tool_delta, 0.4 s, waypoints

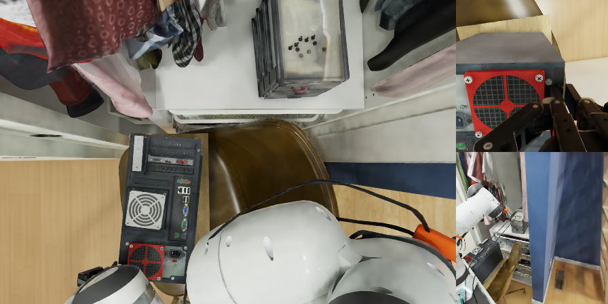R -191 818 -255, 1 100 7, -99 0 10, 12. Camera 731, 8 100 2, 100 -8 0

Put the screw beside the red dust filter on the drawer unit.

R501500500500500499488
